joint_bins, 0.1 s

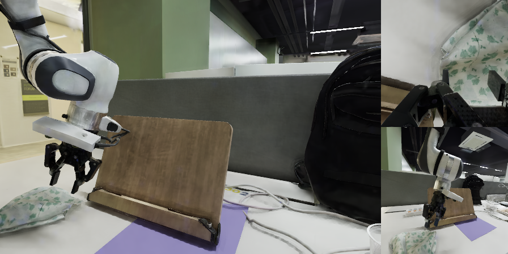R joints 28 20 -6 -135 42 145 -41, 432 213 81, -17 29 -94, -40 85 34, 55. Camera 87 -332 315, 88 45 -13, 46 -89 2

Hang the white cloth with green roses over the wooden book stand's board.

128 128 128 128 128 129 128 157
